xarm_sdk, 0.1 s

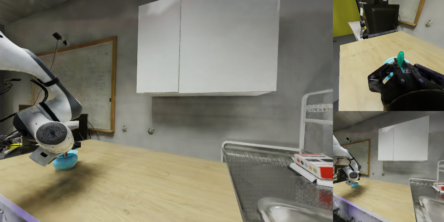R 421 178 99, 52 74 -42, 82 -57 0, 19. Camera 26 -526 325, 94 34 -1, 34 -94 3
arm.set_servo_cartesian([421.5, 177.7, 99.3, 180.0, -65.2, 55.1])
arm.set_gripper_position(182)

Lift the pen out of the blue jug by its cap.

arm.set_servo_cartesian([425.3, 173.1, 163.9, 179.6, -64.9, 54.8])
arm.set_gripper_position(2)
